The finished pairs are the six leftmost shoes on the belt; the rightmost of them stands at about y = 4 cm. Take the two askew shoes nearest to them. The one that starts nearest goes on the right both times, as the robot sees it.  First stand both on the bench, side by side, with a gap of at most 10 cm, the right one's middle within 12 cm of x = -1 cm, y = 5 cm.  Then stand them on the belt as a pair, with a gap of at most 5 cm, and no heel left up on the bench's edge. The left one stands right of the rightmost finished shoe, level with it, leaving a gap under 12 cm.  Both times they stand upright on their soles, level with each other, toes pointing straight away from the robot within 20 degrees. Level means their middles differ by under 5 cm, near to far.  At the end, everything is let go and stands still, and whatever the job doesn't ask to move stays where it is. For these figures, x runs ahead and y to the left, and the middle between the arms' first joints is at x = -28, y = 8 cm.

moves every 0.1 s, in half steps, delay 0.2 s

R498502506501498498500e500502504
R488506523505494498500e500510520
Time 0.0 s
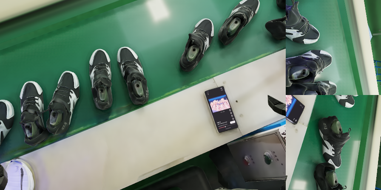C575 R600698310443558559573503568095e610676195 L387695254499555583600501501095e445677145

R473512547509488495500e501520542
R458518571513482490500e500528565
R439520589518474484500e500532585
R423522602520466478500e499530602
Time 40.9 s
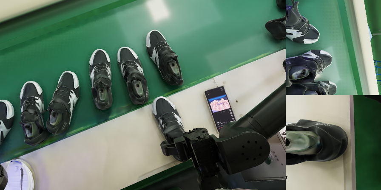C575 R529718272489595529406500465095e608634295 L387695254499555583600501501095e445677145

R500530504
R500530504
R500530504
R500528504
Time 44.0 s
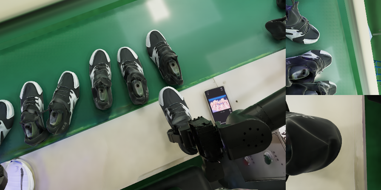C575 R534719280489596528406500465078e616628291 L387695254499555583600501501095e445677145

R541420561
R543420562
R545420563
R544420565502500501490
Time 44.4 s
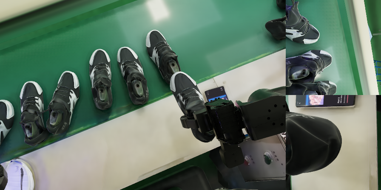C575 R543705290490596527407500464078e630619281 L387695254499555583600501501095e445677145

R544422565
R538432558
R531444548
R515470526
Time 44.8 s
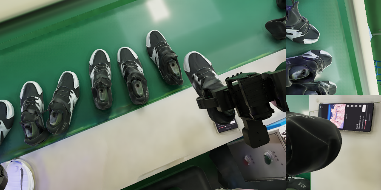C575 R553689301489596527407500463078e639615271 L387695254499555583600501501095e445677145

R505490513
hold
hold
R499504506e499500502
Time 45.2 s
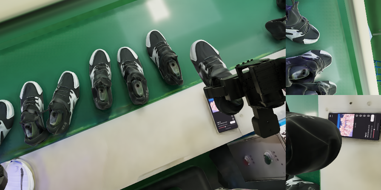C575 R555684306489595528407500464078e640615270 L387695254499555583600501501095e445677145

R498512525e493498512
R495526552502504501490e483496525
R493542576502506501490e473498536
R494558589e463502545
R494570600500504500490e455508553
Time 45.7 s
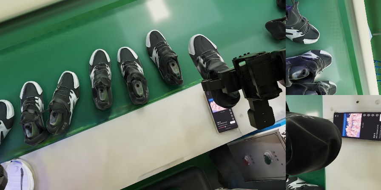C575 R554688313488595529406499465078e637614273 L387695254499555583600501501095e445677145

R493582606e448514554
R493594602e441524555
R494602593e438534552
R495608583501500498490e437540545
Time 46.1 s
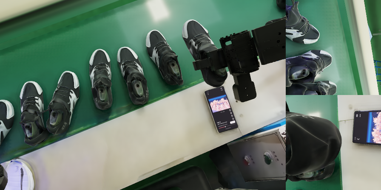C575 R552702334488595530406499466078e628616283 L387695254499555583600501501095e445677145

R496608568501498498490e438546538
R497604551499498497490e441548531
R501594538496498498490e447548523
R501580527496498498490e454544515
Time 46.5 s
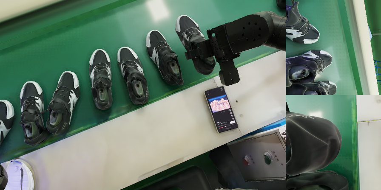C575 R550724350488595530407500464078e616624292 L387695254499555583600501501095e445677145

R502560516e466534509
R499538506e478520506
R500514504e490508502
R501504503
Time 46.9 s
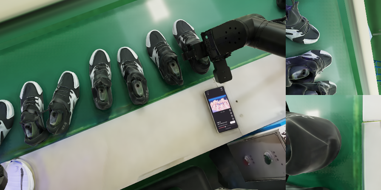C575 R550738354489595528407500463078e608632295 L387695254499555583600501501095e445677145

hold
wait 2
R499508502
R499518502
R500522500
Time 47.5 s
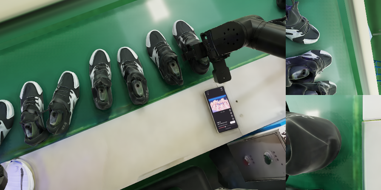C575 R550740354489595528407500463078e607633295 L387695254499555583600501501095e445677145

R503522499
R503514499498498499518
R503506499498498499518
R502502501501500498516
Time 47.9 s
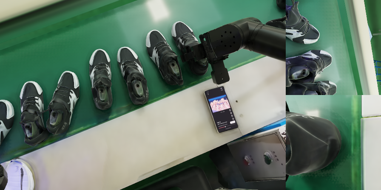C575 R550743355488595528407499463078e605634295 L387695254499555583600501501095e445677145

R504506495501500498509
R502506494
R504504495
R505504498
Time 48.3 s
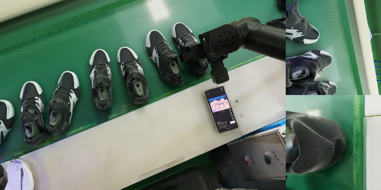C575 R549743355488595529407500463095e605634296 L387695254499555583600501501095e445677145

R505502498
R506476492
R507450483
R502418479
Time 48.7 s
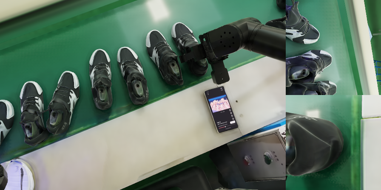C575 R551743354489595528407500463095e606634295 L387695254499555583600501501095e445677145

R502400475
R502394475
R503394473
R505396469
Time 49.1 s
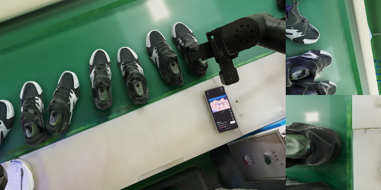C575 R553730350490596528407501463095e614628293 L387695254499555583600501501095e445677145

R505398467
R504416471
R502434479
R500466489
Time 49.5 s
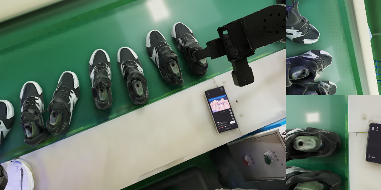C575 R556708342490595528407501463095e624620287 L387695254499555583600501501095e445677145

R496486500
R497496501
R497496501
R497496501
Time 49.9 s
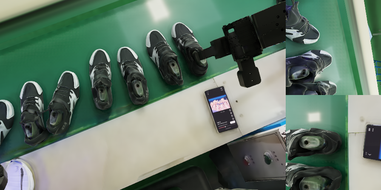C575 R556702340489595528407500463095e627618285 L387695254499555583600501501095e445677145

R497498501
hold
hold
hold
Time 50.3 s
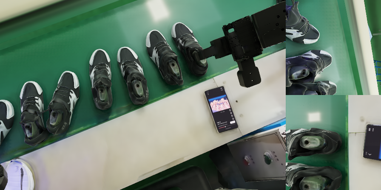C575 R556702340489595528407500463095e627618285 L387695254499555583600501501095e445677145

hold
hold
hold
hold
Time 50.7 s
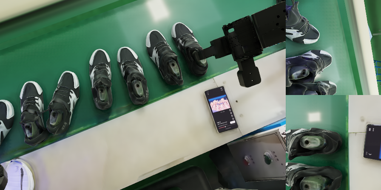C575 R556702340489595528407500463095e627618285 L387695254499555583600501501095e445677145

hold
hold
hold
hold
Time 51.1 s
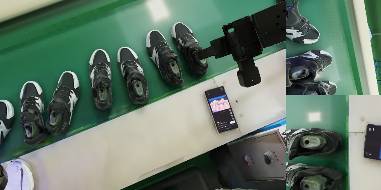C575 R556702340489595528407500463095e627618285 L387695254499555583600501501095e445677145

done
